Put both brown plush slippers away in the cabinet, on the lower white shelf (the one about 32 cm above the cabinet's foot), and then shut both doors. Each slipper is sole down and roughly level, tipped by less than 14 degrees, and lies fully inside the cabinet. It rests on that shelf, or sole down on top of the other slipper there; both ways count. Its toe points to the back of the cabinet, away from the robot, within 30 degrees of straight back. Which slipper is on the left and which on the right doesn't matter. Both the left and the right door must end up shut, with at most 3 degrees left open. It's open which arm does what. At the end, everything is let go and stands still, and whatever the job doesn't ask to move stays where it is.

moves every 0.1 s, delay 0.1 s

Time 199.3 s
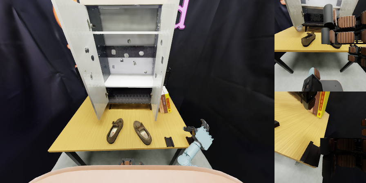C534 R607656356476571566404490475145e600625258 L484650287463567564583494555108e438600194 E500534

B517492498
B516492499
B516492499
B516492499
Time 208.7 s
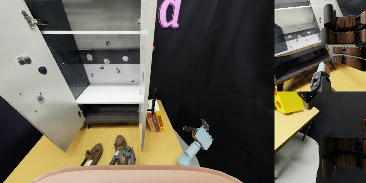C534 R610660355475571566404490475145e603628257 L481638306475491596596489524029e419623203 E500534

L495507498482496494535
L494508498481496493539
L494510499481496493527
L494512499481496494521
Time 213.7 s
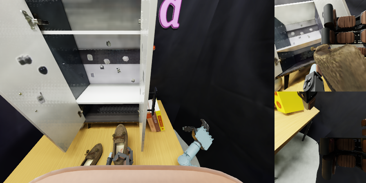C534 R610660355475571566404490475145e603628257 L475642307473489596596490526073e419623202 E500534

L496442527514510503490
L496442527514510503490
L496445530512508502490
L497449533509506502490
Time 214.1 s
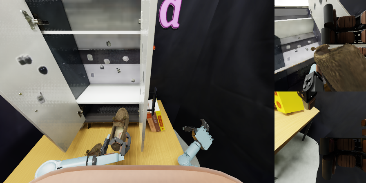C534 R610660355475571566404490475145e603628257 L473618319489471595599491509073e413631225 E500534

L499454538505504501490
L499458543
L500464547497498500490
L501469550494496500490
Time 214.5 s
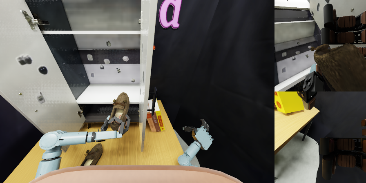C534 R610660355475571566404490475145e603628257 L472601336493468594600492504073e414630254 E500534

L502472554492494499490
L502477558487491498490
L504479558487492498490
L505481557488493499490
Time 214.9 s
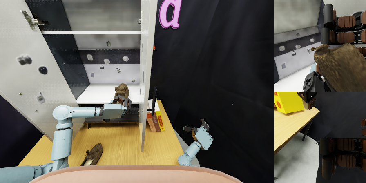C534 R610660355475571566404490475145e603628257 L473591361482485597598493517073e421617278 E500534

L508487552490494499490
L511491548493496498490
L514498544494498499490
L517501541496499499490
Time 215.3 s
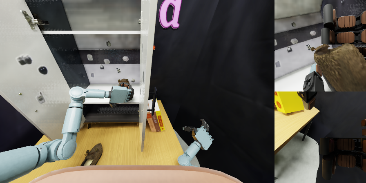C534 R610660355475571566404490475145e603628257 L476588384474499596596494526073e426600293 E500534

L515502532
L512502524498501500490
L506500513
L501498502
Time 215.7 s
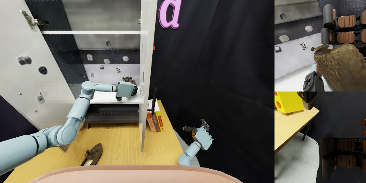C534 R610660355475571566404490475145e603628257 L481589397474503596596494527073e427588299 E500534

hold
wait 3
L500508500494500498490
L499516500488500496490
L499513500489500497490
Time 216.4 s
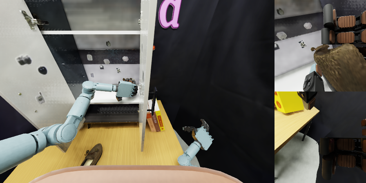C534 R610660355475571566404490475145e603628257 L482592397474510596596494527073e427586300 E500534

L499510500492500498490
L499505500496500499526
L500501500499500500526
L500500500500500500520
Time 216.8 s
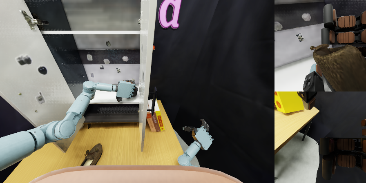C534 R610660355475571566404490475145e603628257 L482595397474520594596494527079e426583302 E500534

hold
hold
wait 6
L500491500
L499483500
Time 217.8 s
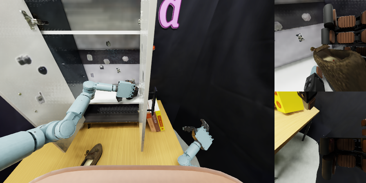C534 R610660355475571566404490475145e603628257 L482594397474521594596494527087e426582302 E500534

L499473492
L500466483
L497477472500499500500
L493491463499498499500
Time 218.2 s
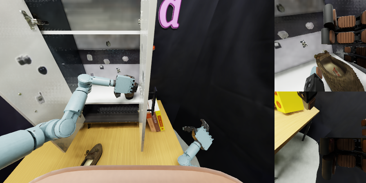C534 R610660355475571566404490475145e603628257 L480582391473521594596494528088e427583301 E500534

L489512456497498499500
L486526451496498499500
L485530450496498498500
L484530449495497498500
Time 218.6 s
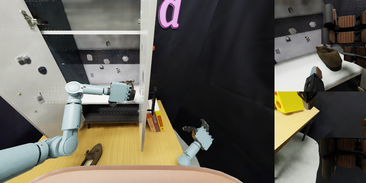C534 R610660355475571566404490475145e603628257 L476588371471527592595493532088e428600292 E500534

L485533451495497499500e504538463
L486535453495497498500e504535459
L486538454493495497500
L486541456493494497500
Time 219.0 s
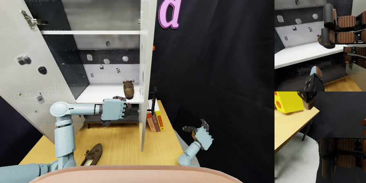C534 R610660355475571566404490475145e603628257 L469602349467536588593493537088e428616275 E500534

L486543458493494497500
L486545460492494497500
L481543461492496497500
L477540461492499497500
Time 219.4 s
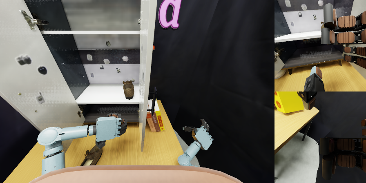C534 R610660355475571566404490475145e603628257 L463620331463547580589493545088e426628252 E500534

L470535462493502498505
L464532462494505499505
L459528464494508499506
L456526465494509499505
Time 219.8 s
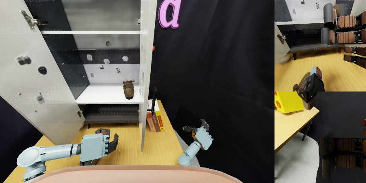C534 R610660355475571566404490475145e603628257 L450634314469555577591494541090e414633236 E500534

L454524466495510499507
L454524465494510499506
L455524465495510499506
L455524465495510499505
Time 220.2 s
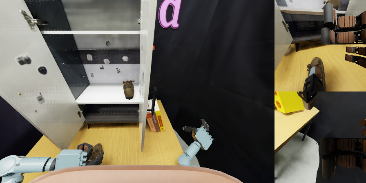C534 R610660355475571566404490475145e603628257 L430645299483562577596494526098e396634229 E500534

L463520471495508499505
L471516477496506499500e464488484
L484508487497503500500e475491488
L496503495
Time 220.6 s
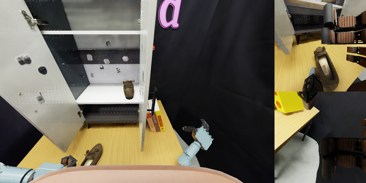C534 R610660355475571566404490475145e603628257 L415653287492566575599494516102e382630223 E500534

hold
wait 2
L500507501506500500500
L501515503512500501500
L502523503515499502500
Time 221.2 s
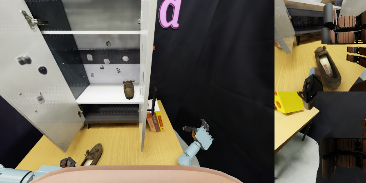C534 R610660355475571566404490475145e603628257 L415655288493560579599494514102e382630220 E500534

L502528503519499503500e512496475
L502529502516498503500e511496479
L503528503514498502500
L503525506512499501500
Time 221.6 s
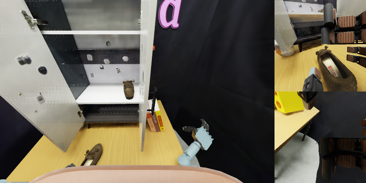C534 R610660355475571566404490475145e603628257 L416666290490535593599494513102e387629212 E500534

L502525506509499501500
L501519505506499501500
L501513504503499500500
L501506503
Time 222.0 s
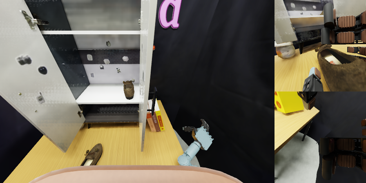C534 R610660355475571566404490475145e603628257 L417676292488522597599494513102e390629212 E500534

hold
hold
hold
L500500500500500500460
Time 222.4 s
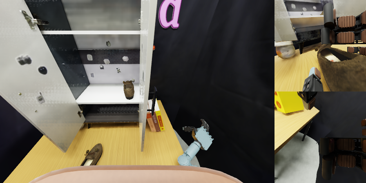C534 R610660355475571566404490475145e603628257 L417677293488521597599493514102e390629212 E500534

L500500500500500500460
L500500500500500500460
L500500500500500500460
L500499500500500500460
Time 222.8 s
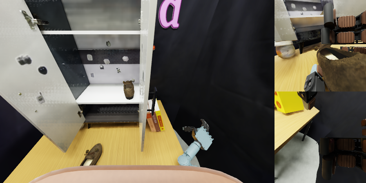C534 R610660355475571566404490475145e603628257 L417677293488521597599494514073e390629212 E500534

L500499500500500500460
hold
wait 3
L507490499502501501490
L513480497504501501490
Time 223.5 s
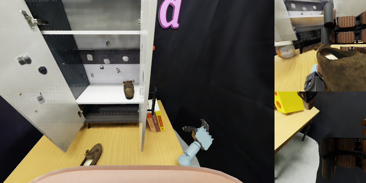C534 R610660355475571566404490475145e603628257 L417676293488521597599494513072e391629211 E500534

L519470498507501501490
L524462499509501501490
L526456507514501501490
L527454514518500501490
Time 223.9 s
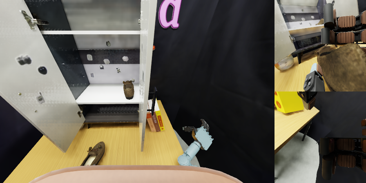C534 R610660355475571566404490475145e603628257 L427661293490508599599494511071e396628206 E500534

L528452520521500501490
L529450523523500502490
L529449524523500502490
L529449525523501501490
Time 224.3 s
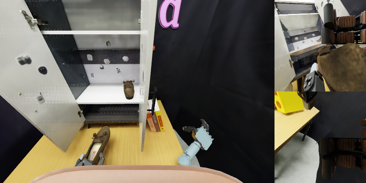C534 R610660355475571566404490475145e603628257 L439640302490474596599493508070e406628206 E500534

L527452527520500501490
L525453529517498501490
L521455534512497500490
L518458537507496499490
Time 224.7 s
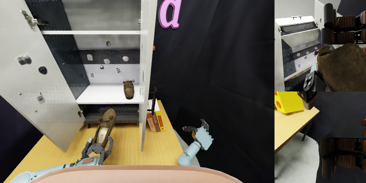C534 R610660355475571566404490475145e603628257 L450620315490449585599493508070e414630216 E500534

L515460541503494498490
L512463545498493497490
L508465548493491497490
L505468552489490496490
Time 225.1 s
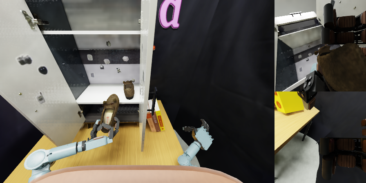C534 R610660355475571566404490475145e603628257 L456605334479452585598491519070e424631237 E500534

L503468555486490495490
L502469556483489494490
L501469556484489494490
L501471556484490495490
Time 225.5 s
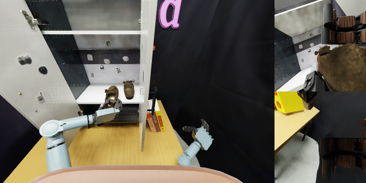C534 R610660355475571566404490475145e603628257 L456594359460478589592490539070e434620264 E500534

L499477553487493496490
L496483550490495496490e490466544
L491493547492498497490e481474537
L488498545496501499490
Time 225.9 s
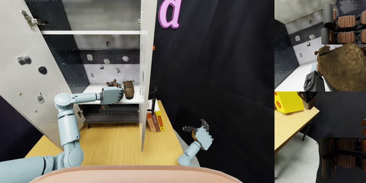C534 R610660355475571566404490475145e603628257 L455587381450499587587493550070e435604285 E500534

L489501536
L491502528499501499490
L495502514
L498499503
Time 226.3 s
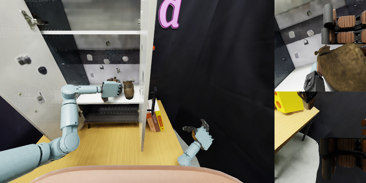C534 R610660355475571566404490475145e603628257 L451588396451503587587494549070e429596295 E500534

hold
hold
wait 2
L500507500494500497490
L501515500489501494490
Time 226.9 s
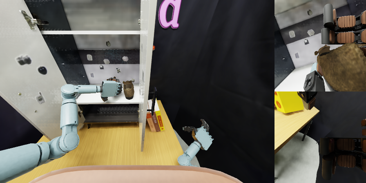C534 R610660355475571566404490475145e603628257 L451589396451506587587494549070e428595295 E500534

L501513501491501495490
L500510501492501496490
L500505500496500497529
L500500500500500499529
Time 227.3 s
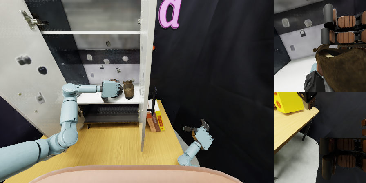C534 R610660355475571566404490475145e603628257 L451593396453520586587494549069e427593298 E500534

L500500500500500500523
hold
hold
hold
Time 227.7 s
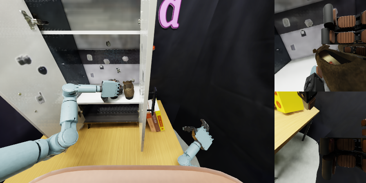C534 R610660355475571566404490475145e603628257 L451593396453520586587494549085e427592298 E500534

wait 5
L500492500
L499483500
L500471490
L501463481
L507479470
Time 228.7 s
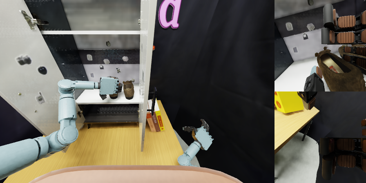C534 R610660355475571566404490475145e603628257 L451585393453521586587494549086e428591298 E500534

L513496461501502501500
L520516454500504500500
L523527450501505500500
L523532449500505500500
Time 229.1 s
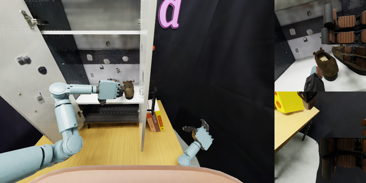C534 R610660355475571566404490475145e603628257 L457585375456520588589494546086e434598290 E500534

L522532449499505500500e504538461
L517533449497506499500e496536462
L511534450496505499500
L503534451494504499500
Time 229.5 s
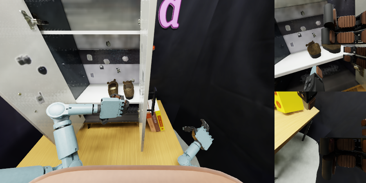C534 R610660355475571566404490475145e603628257 L466599352464522591592494538086e437613274 E500534

L498535450492505498500
L490535452489505497500e484524469
L484536452487504496500e479522472
L478536453487504496500
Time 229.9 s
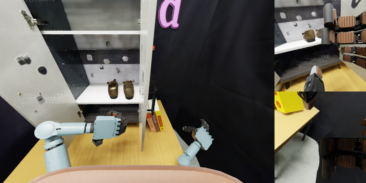C534 R610660355475571566404490475145e603628257 L465613330473537589595494531086e433623260 E500534

L475536453485504496500
L472534456486503496500
L470532458486503496500e465517472
R489495493499495500500 L465526464489502497500e455516474
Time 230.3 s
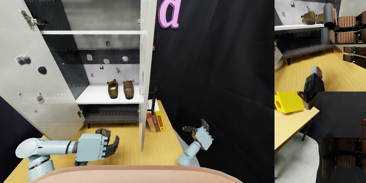C534 R610660355475571566404490475145e604628256 L454628310481557580596494527086e425630249 E500534

R478491486499491500500 L460522470492502499500
R469488478499487500500 L453516476494501500500
R461485474498483500500 L448510482497499500500e448504481
R460484472498483501500 L443504489500498500500e440500479
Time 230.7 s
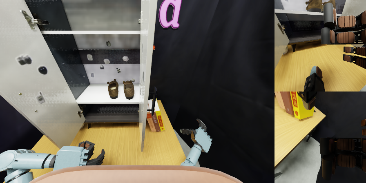C534 R598655348465573559409490459145e610629249 L435636298485566574596494526086e407634241 E500534

R461484472498483500500 L438501492502499501500
R460485473498482500500 L437499495503498502500
R460485473497483501500 L436497496503497502500e447486484
R460484473497483500500 L436496496503497501500e445481480
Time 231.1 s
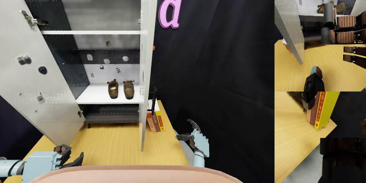C534 R580648336451575545423488437144e618628240 L408636294482563576596493528086e384632235 E500534

R460483473498482500500 L435498495502498502500
R460483473498483501500 L436497496502497502500
R460484473498483501500 L437496497503497501500e459474490
R460484473498483500500 L445493505503497501500e460472492
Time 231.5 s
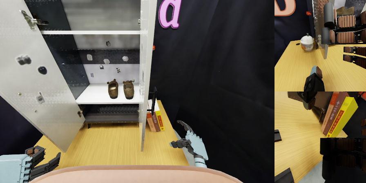C534 R562641324441576527443485419144e623627237 L380634293478558578595494531086e365624231 E500534

R460484473498483500500 L453493510501497501500
R459483473498483501500 L465488522502497501500
R460483473498483500500 L474485532502496502500e475477514
R460483473498483500500 L483481541504496502500e477476515
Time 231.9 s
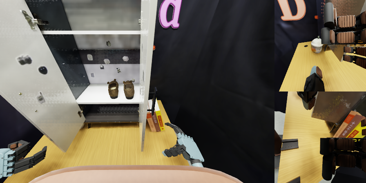C534 R543634312436577508467482407144e625626236 L361630300473554580593493536086e352614234 E500534

R460484474497483501500 L490480545502496501500
R466486479498486501500 L494482541503497501500
R474488483499489501500 L496485533503498501500
R486493491499494501500 L498492517
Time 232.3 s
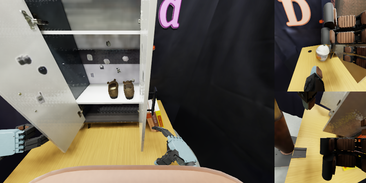C534 R528628301437577490489479403144e623627237 L357622318468551580591493541086e345606241 E500534

R497498499 L499497503
hold
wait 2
R491499500 L507500501
R481499500 L514499501
